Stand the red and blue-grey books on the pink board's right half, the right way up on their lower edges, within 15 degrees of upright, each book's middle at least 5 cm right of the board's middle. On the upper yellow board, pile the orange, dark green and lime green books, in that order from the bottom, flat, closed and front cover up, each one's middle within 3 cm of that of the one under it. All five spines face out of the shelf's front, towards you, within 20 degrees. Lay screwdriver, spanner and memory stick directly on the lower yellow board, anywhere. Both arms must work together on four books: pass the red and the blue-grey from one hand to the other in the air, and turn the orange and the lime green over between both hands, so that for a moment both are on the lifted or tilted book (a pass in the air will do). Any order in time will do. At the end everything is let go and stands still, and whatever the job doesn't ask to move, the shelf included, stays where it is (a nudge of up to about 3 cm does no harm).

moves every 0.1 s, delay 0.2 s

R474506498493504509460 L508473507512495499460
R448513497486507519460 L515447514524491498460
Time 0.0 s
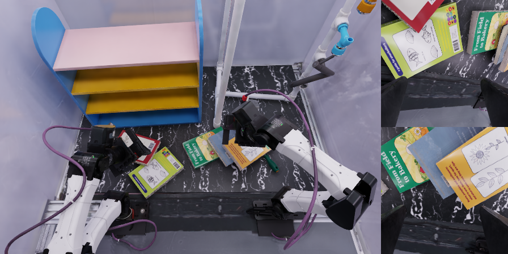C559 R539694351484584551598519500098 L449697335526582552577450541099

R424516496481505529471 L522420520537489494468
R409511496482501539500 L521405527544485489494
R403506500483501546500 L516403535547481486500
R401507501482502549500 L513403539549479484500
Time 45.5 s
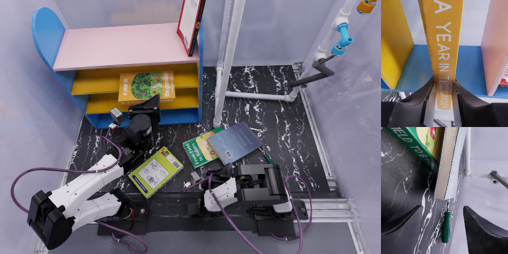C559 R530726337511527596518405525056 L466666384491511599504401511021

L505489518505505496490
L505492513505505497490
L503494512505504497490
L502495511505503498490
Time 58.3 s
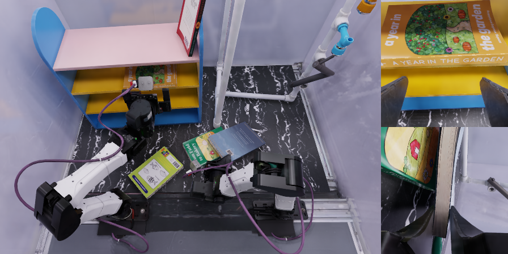C559 R531724349512529595516405527019 L461664385499506600600497501097

R511417499516501500490 L506506457499503455500
R516405501515503506484 L509507459499504454500
R525394503514504515484 L513505461499505453460
R534387505514506519484 L512501463501505452460
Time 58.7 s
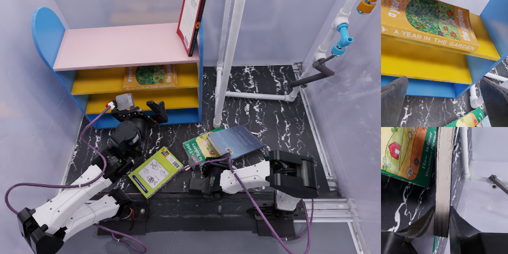C559 R530713347511537592529410533017 L462661368507499600588453493097

R545393504513506518490 L513501468501504452471
R554400504512507515490 L513498471502504450500
R553415499510504513490 L513494476503503448500
R547427495508502513490 L512492480503502447500
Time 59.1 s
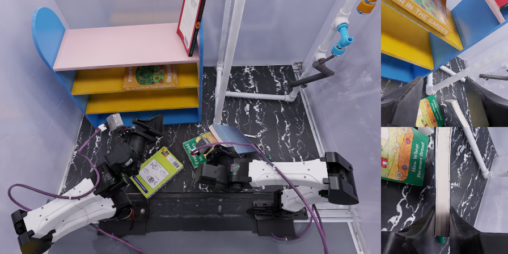C559 R533692344498548588562432539016 L469662356516494599560421485058

R532440491505499513490 L511491484502503446500
R519449489502497514490 L510489486501504445500
R503453489502496516490 L508490488499504449500
R492454490502495519490 L506490488498505453500
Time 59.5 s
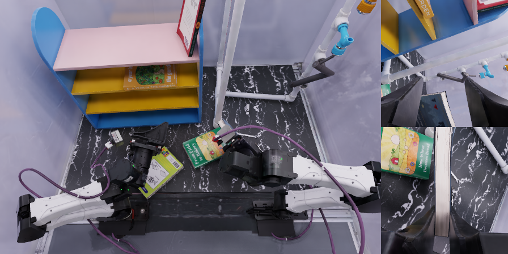C559 R538681339483556581574454548016 L474663351517486598525405482058

R491443500507499524490 L502489490498504461500
R493433510511505529490 L498490492499503468500
R499422522516512534490 L495492495499502478500
R503416530520517537490 L495496496499501486500
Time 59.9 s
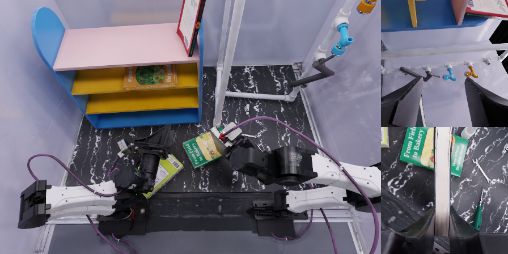C559 R532675330462563567576480562016 L479662348516481597487402483058

R506415538521523539490 L496498497499501492500
R508416541521527540490 L498502497499501496500
R506418543520529541490 L500504498
R504420543518531543490 L500506498
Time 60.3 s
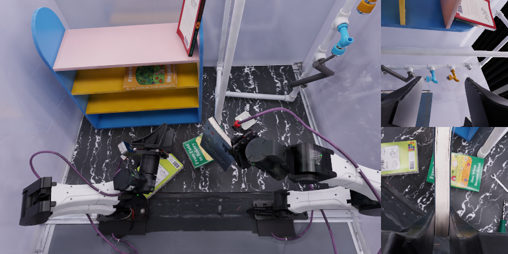C559 R527663331447550568580504559016 L478660347513478597472405483058

R500426545516533545490 L501505498
R498434545514534545490 L501504499
R492448544511534545490 L501503500
R488457543508533546490 L501503500
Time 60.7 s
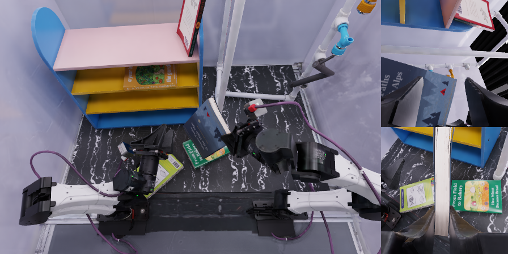C559 R520650337442528576580534549016 L477660347514479597470406483058

R483466541505532548490 L501503500
R483471538503531550490 L501502500
R485478535501530552490
R487482531500529554490
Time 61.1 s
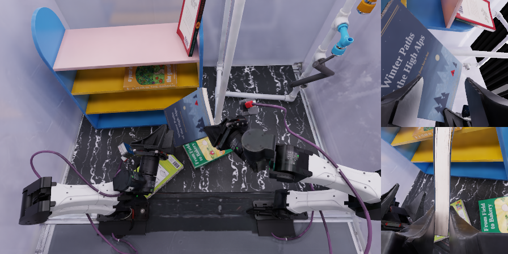C559 R508651343445516582574555539016 L477661347514479597470406484058

R496484526500527552490
R503484521499526550490
R514476518500524544490
R520469515501523539490
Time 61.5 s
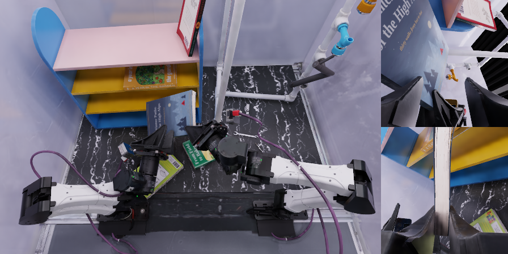C559 R494664349450505586554580526016 L477661347514479597471406484058

R526462513502522531490
R530462513503522525490
R531461511503520520490
R530462510504519519490
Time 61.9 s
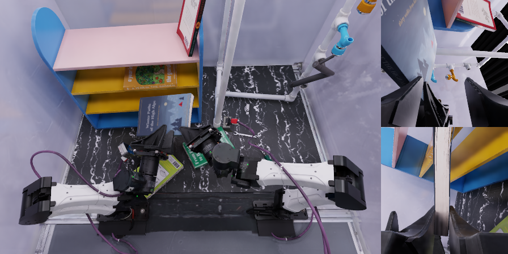C559 R491665350453500588541589522016 L477661347514479597471406484057

R530462509504519518490
R530462510504519518490
R530463510503518517490
R528464511503517516490 L501502501
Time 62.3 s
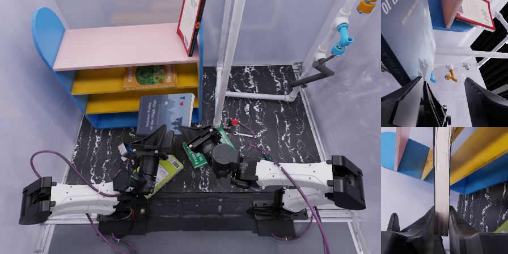C559 R491665350455499589539590521016 L477660346514479597470406484057

R527466511503516515490 L501503501
R525468510503514515490 L502503501
R522471509502512514490 L501503501
R518474507501510513490 L501503501
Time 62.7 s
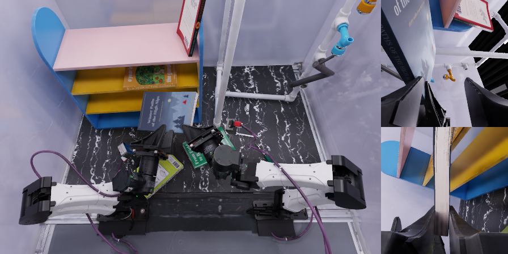C559 R494663351461496592538590520016 L477660346514478597468407483056

R513484505500507509490
R504504505499505499490 L497497500
R495518505498503492490 L497495500501499496500
R491521503498500490490 L497495500501499496500
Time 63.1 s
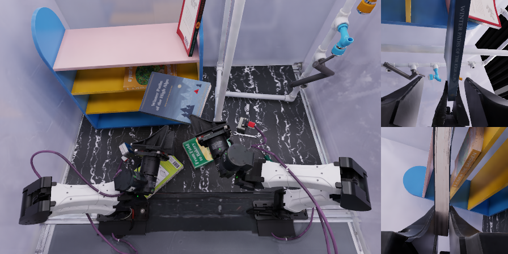C559 R501650352471485595520596521016 L478662347515480597474405485056

R490519502498499490490 L497495500500499496500
R492514500499498491490 L496495500500499497500
R495509500499498493490 L496496500
R497505499500498496490 L497496499
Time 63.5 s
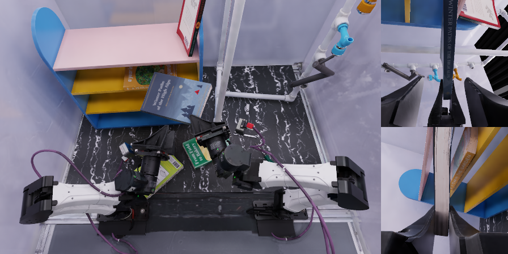C559 R500654353472488595524595519016 L478662347514480597474405484056

R497503499500499497490 L498497500
R498501499
hold
hold
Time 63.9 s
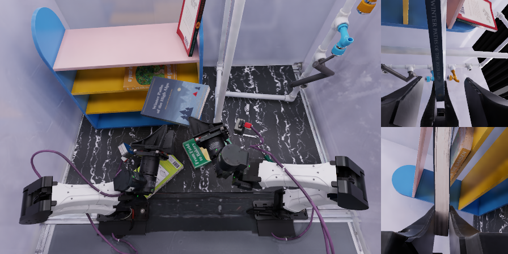C559 R499656353470490595528594519016 L477661347513479597472406484056

hold
hold
L506502508501500497500
L511504516502499495500
L514501521502500494500
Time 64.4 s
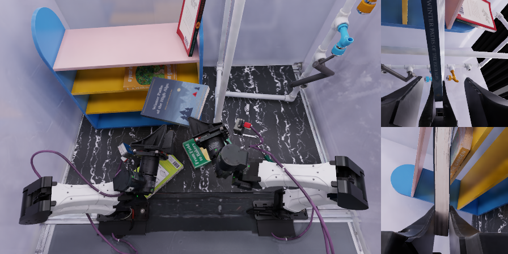C559 R499656353470490595529594519016 L477661347513479597471406484056

L514495520502502494500
L510483515503504491500
L506478507504505490500
L508485507503505494500
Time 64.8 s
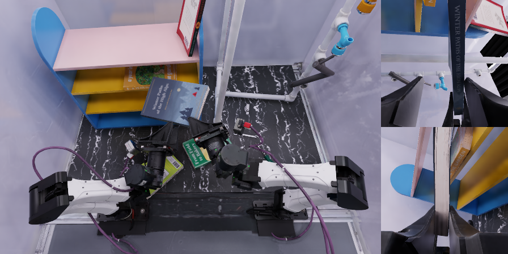C559 R499656353470490595529594519016 L481666354509481598475404484056

L509491506502505497500
L509491508502504498500
L510491508501504498500
L510493508501504498500
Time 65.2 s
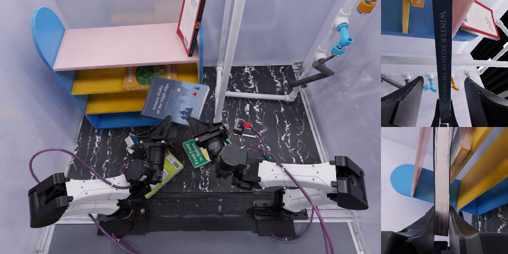C559 R499656353470490595529594519016 L480662356509479597469407482056

L510493508501503498500
L508494506501503498500
L507494504501503498500
L505493501502503498500
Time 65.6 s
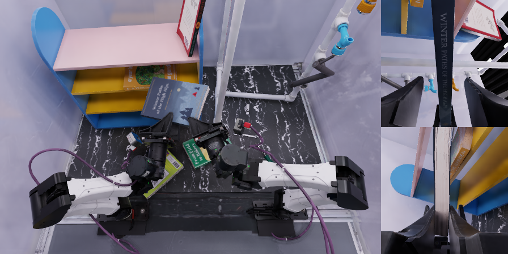C559 R499656353470490595529594519016 L482661358509479597469406483056

L503493500502503497460
L503492500502503497460
L502492500502502497460
L503496500501502499480
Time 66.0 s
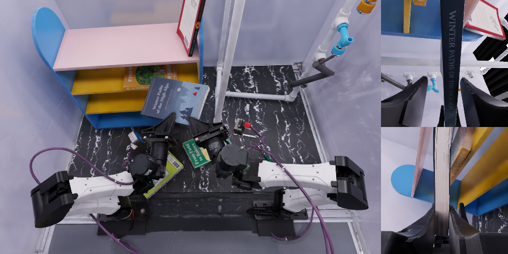C559 R499656353471490595529594519016 L483661359510479597469406483032

R499498499 L503497500501502499484
L503497500501502499484
R499498499 L502498500500501499484
R499498499 L502498499
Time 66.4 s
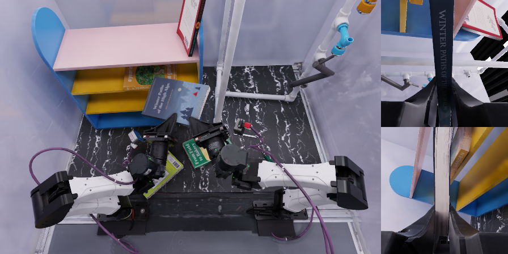C559 R499656353472490595530594518016 L483661359511478597468407483016

R498498499 L501498499
R498499499 L501498499
R498499499
R498500499
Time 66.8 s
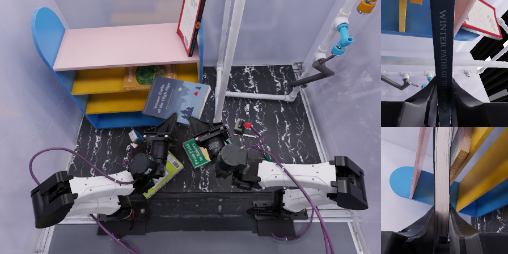C559 R499656353472490596530594518016 L484660360511478597468407483016

R498500499
R498500499
R498500499
R498500499
R498500499
R498500499
R498500499
R498500499
R498500499
R498500499
R498500499
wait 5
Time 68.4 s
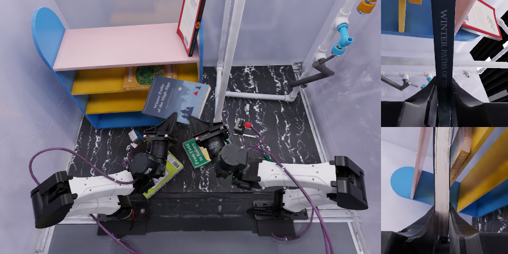C559 R499656353472490595529594518016 L483660360511478597468407483016

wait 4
R499501499500499500535
R499501499500499500535
R500501499500499499531
R506511504499505494500
R506513504499505493500
R506513504499505493500
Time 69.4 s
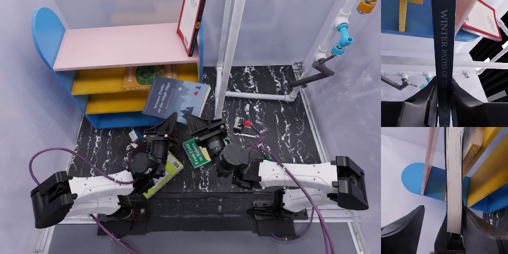C559 R497652352467487594522595521050 L484660360511479597466407484016

R506512504499505493500
R506512504499505493500
R506512504499505493500
R511513487499504494500
R516514469499504495500
R526521457499503493500 L499498500
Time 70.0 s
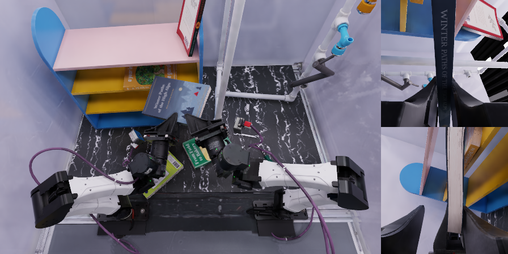C559 R497653352468488594524595520050 L484661360511479597468407483016

R536528458499504490500 L498498500
R549541488499507486500 L498494496501499502490
R557553514499509482500 L498489491501497505490
R555560540498510480500 L497481483501494511490
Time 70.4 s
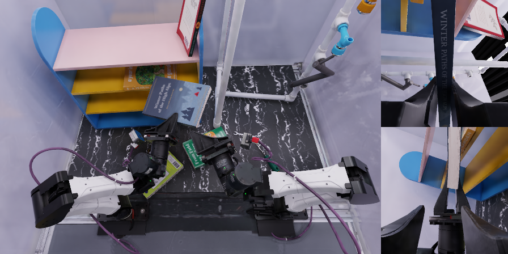C559 R503656337464490593526594521050 L484661360511479597469406483016

R549565553497510478500 L494471477501491515490
R537567558494507476495 L489463479501487521490
R529569557492504474495 L485461483501483526490
R524571556488501470500 L484468491500481532490
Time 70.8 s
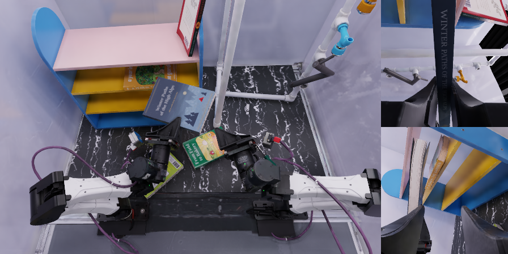C559 R525667350478493597540590515049 L486655352514478597483403481016

R524569554486499469500 L487475495499481537490
R525570554483498465500 L489478498499482539490
R527567553481497463500 L492478499499484540490
R528560553480496462500 L493477500499485540490
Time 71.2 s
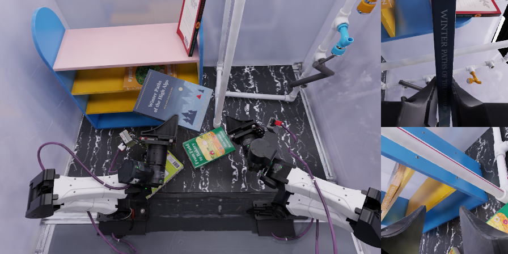C559 R535680367486505599560580504046 L484646349507479598509403478016

R528549555481495463500 L494476501499486541490
R530542557484495465500 L495474503499486541490
R533541558485495465500 L496472503500487542490
R536543559486496467500 L496469504500487542490
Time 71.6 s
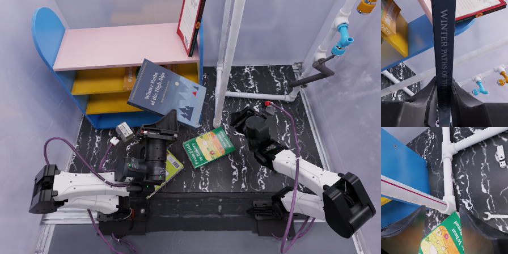C559 R547700387496533594587548487046 L482637349499481598548414484016

R538541560488497468500 L497465504500487543490
R540540559491498471500 L496458505500487543490
R541540557493499474500 L496452506501487544490
R531536542497500481500 L495449507501487545490
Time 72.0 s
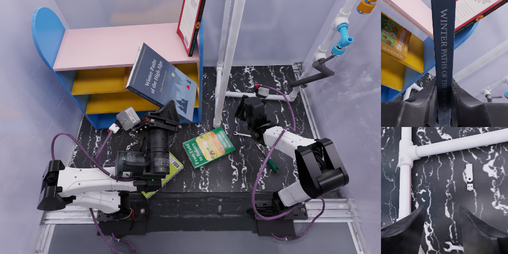C559 R558715404506548587597517484046 L481626350493482598575434493016

R522531529501500488500 L495449508501487546490
R511516517504500494500 L497453508500487548490
R508503513505501498500 L499457509499486550490
R508497509505502499500 L501464509499487549490
